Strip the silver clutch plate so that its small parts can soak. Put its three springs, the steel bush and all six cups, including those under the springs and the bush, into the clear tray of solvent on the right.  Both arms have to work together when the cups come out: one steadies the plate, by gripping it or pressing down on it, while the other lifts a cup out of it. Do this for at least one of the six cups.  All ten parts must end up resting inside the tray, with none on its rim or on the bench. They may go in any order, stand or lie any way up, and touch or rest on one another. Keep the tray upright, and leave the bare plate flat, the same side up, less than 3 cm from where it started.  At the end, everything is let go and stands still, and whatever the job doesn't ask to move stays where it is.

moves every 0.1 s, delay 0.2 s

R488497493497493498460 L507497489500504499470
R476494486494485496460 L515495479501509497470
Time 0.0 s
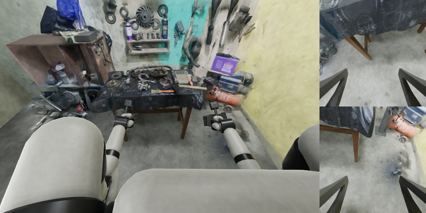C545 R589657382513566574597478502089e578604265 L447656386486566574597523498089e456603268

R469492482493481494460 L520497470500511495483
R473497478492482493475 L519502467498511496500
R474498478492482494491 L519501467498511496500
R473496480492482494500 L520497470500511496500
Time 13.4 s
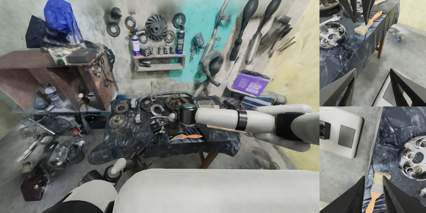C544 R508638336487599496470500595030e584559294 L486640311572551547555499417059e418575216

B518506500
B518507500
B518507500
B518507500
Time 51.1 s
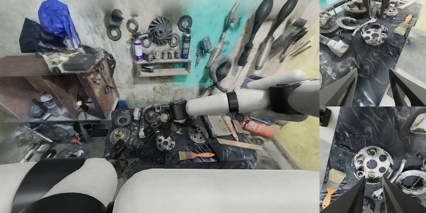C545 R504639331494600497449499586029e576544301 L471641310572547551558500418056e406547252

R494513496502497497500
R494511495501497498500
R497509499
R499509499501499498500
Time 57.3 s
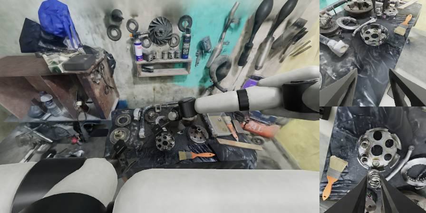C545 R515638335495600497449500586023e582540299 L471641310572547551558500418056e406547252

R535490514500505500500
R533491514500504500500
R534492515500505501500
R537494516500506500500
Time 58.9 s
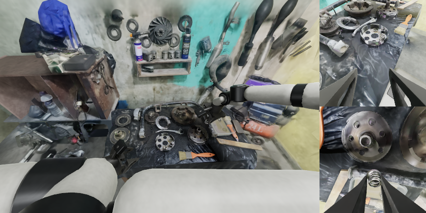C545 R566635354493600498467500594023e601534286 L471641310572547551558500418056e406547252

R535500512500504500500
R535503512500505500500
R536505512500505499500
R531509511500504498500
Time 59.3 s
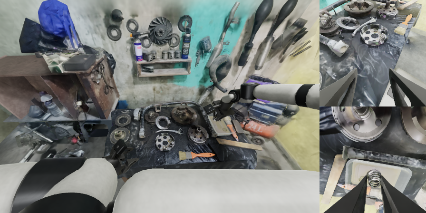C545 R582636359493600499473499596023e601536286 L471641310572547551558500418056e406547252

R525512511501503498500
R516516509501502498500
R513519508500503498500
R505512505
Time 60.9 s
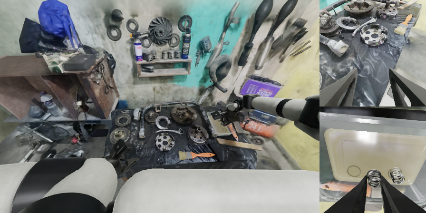C545 R600655364500600500483500599023e594551292 L471641310572547551558500418056e406547252

R498496504
R498496504
R498496504
R499496504
R499496504
R499497503
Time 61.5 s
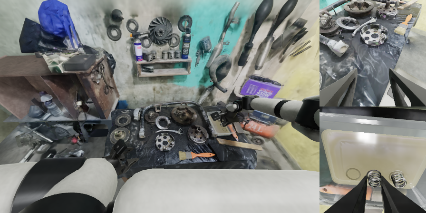C545 R599656364500600499483501599023e594552292 L471641310572547551558500418056e406547252

R499497502
R500498501
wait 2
R500499500500500499514
R500499500500500499509
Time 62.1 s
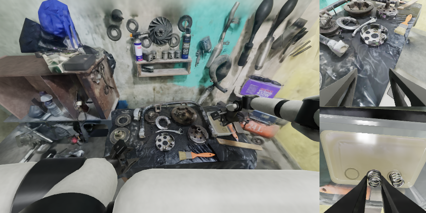C545 R599656365499600500483500599023e594552292 L471641310572547551558500418056e406547252

R501499499500500500505
hold
hold
hold
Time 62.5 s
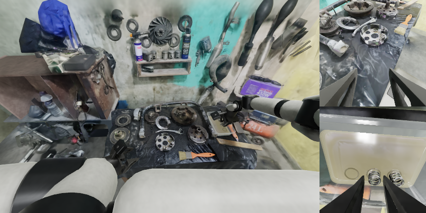C545 R599656365499600500483500599032e594552292 L471641310572547551558500418056e406547252

R499489500
R500479499
R501467500500497500500
R503460500500494500500
R494464496499490501500
R484470491499488503500
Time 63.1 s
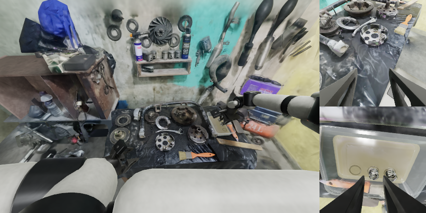C545 R597648364499600500479500598032e597547290 L471641310572547551558500418056e406547252

R475479487499487503500
R473484486498487503500
R472487486498487502500
R471489486499487502500
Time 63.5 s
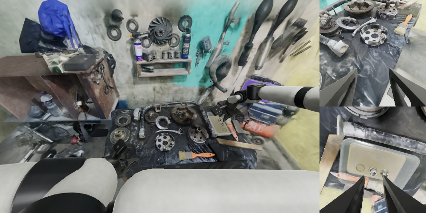C545 R589638361496600499462499593032e601539287 L471641310572547551558500418056e406547252

R470492485499487501500
R471494485500487500500
R471496486500486499500
R471497487501486499500
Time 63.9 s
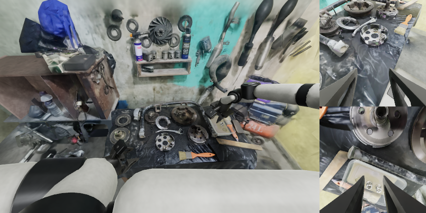C545 R575635355493600496446500584032e601535286 L471641310572547551558500418056e406547252

R470497487501486500500
R465497486500486501500e498501502
R465497487500486500500e497503503
R467498486500486500500
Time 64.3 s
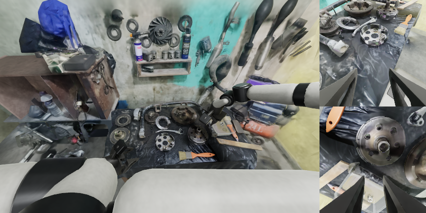C545 R564635349495600495432500573032e601534286 L471641310572547551558500418056e406547252

R466500485499486500500
R467501484499485499500
R466500484500485499500
R465498485500485500500
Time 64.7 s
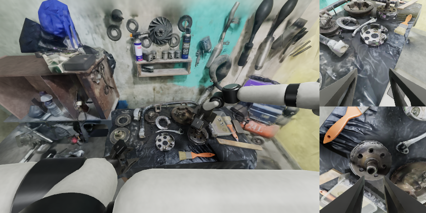C545 R551635345495600495419499559032e599535288 L471641310572547551558500418056e406547252

R466498486500486500500
R467499486500486500500
R467499484500485499500
R466500485500485499500
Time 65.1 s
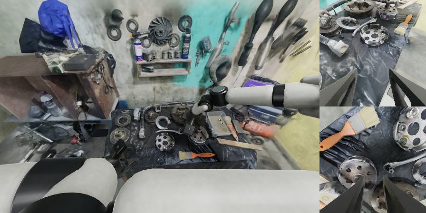C545 R537635339496600494410499543032e595536291 L471641310572547551558500418056e406547252

R466501485500485500500
R466502485500485500500
R468506484501486499500
R468508485502486499500
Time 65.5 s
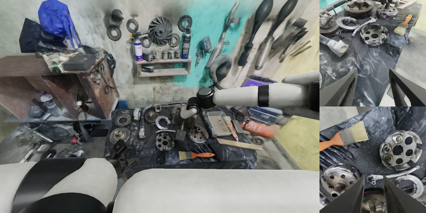C545 R525635334497600494404499527032e590538294 L471641310572547551558500418056e406547252

R472512485502487499500
R475514486502488499500
R487510492501493499500
R492511494501494499500
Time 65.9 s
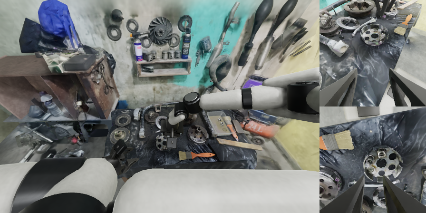C545 R511638329499600497400499507032e583542298 L471641310572547551558500418056e406547252

R494513497502493499500
R493514494501494500500e494513501
R495512494500496500500e496512500
R499511497500497500500
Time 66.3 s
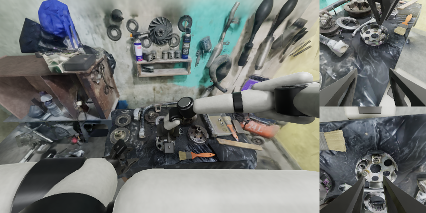C545 R508643327500600500400500498032e579545300 L471641310572547551558500418056e406547252

R499508501
R499507500500498500500
R499508500
R499508500
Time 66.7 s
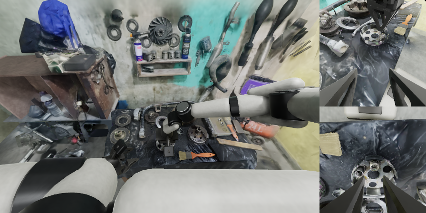C545 R507647326500600500400500494032e578548300 L471641310572547551558500418056e406547252

R500508500
R500506499
R500503499
hold
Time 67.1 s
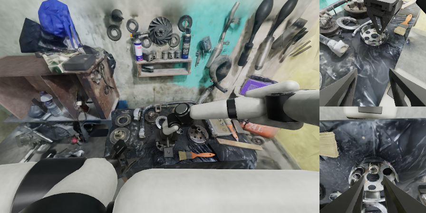C545 R507649326500600500400500494032e577550300 L471641310572547551558500418056e406547252

hold
hold
R499503499
R498505499
R498505499
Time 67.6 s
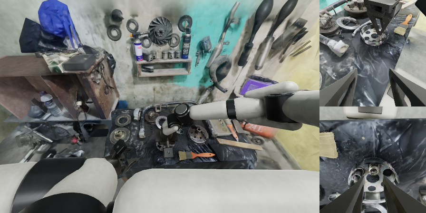C545 R507650326500600500400500494032e577551300 L471641310572547551558500418056e406547252

R499505499
R500506499
R500504499
R500505499
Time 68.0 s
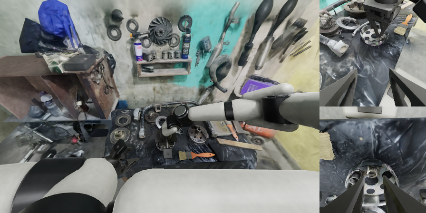C545 R506652326500600500400500493032e576552300 L471641310572547551558500418056e406547252

R500506499
R501505499
R501505498
R500506499
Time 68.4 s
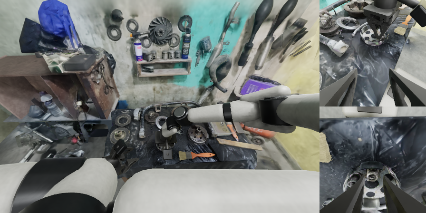C545 R506654326500600500400500494032e575554300 L471641310572547551558500418056e406547252

R500505499
R500503498
R500503499
R501503499
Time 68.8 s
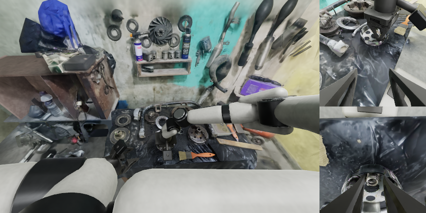C545 R506656326500600500400500494032e575555300 L471641310572547551558500418056e406547252

R501503499
R501503499
R501503499
R500500500
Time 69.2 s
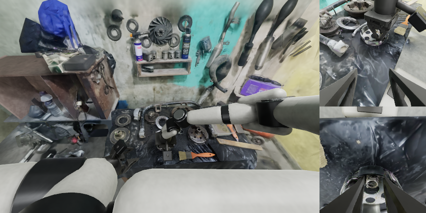C545 R506657326500600500400500493032e574556300 L471641310572547551558500418056e406547252

hold
R501499500
hold
R501499500500500500486
R500499500500500500486
R500500499500500500492
R501500500500500500495
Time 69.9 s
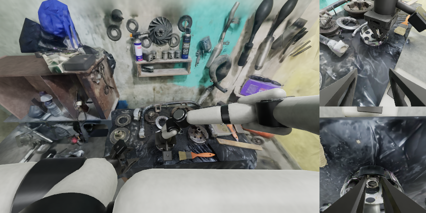C545 R506657326500600500400500493024e574555300 L471641310572547551558500418056e406547252

R501499500500500500495
R500499499500500500495
R500499500500500500505
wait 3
R500497500
R500495500
R501492501
R500489502
R501481505
R502474506500502499500
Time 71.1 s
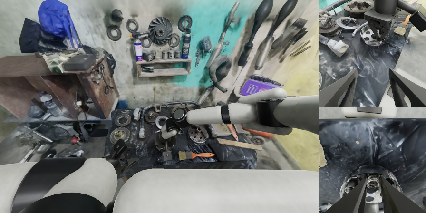C545 R505656326499600500400499492023e575555300 L471641310572547551558500418056e406547252

R506468509499507499500
R509464512498512500500
R519467517498514500500
R526472517498514499500
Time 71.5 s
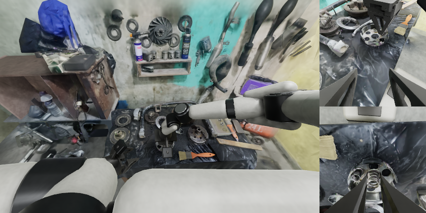C545 R506647326500600498400500497023e577550300 L471641310572547551558500418056e406547252

R532479517498514499500
R533483516498514500500
R535486517499514500500
R535489516500514500500
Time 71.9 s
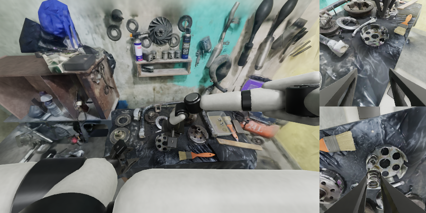C545 R516639330499600494401500514023e585543297 L471641310572547551558500418056e406547252

R534490516501514500500
R534491516501514500500
R535493516501513500500
R535494516501513501500
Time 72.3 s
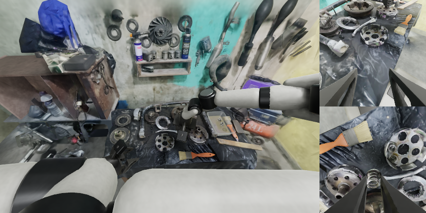C545 R529636334499600492405501532023e592539293 L471641310572547551558500418056e406547252

R535495516501514500500
R537495516501515500500
R536496515501515500500
R537496515501514500500
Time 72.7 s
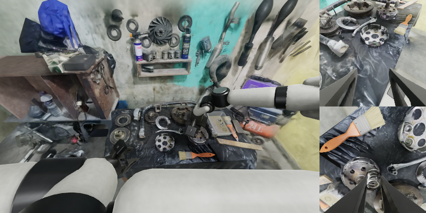C545 R542635338497600493411501546023e597536289 L471641310572547551558500418056e406547252

R536496516501514500500
R536496515500514500500
R536498513500514500500
R536499512500514500500e511502491
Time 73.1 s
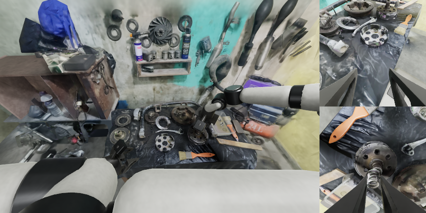C545 R556635344496600495421500561023e601534286 L471641310572547551558500418056e406547252

R536500513501514501500e510504491
R538502512500515500500
R538506509499515500500
R535506512500514500500
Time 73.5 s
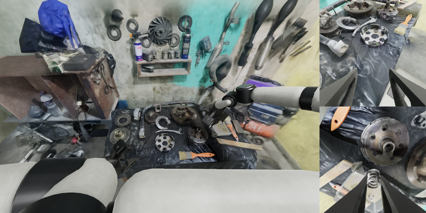C545 R569635348495600496433500574023e604535283 L471641310572547551558500418056e406547252

R532509512501513499500
R531512511502513498500
R523517508502513498500
R518519507502512498500
